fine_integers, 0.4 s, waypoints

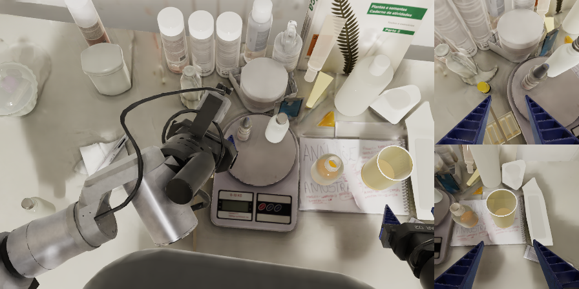R 295 -325 137, 71 6 -71, 7 -100 0, 78. L 406 23 99, 63 -23 -74, -36 -93 -2, 53. Camera 143 -11 889, 29 4 -96, 13 -99 0
29479,-32520,13718,-28706,-1052,-11896,7789,40602,2304,9877,27713,-5326,10833,5266

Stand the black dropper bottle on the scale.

29481,-32539,13693,-28704,-1064,-11899,7824,39853,4758,8464,29211,602,11976,5386
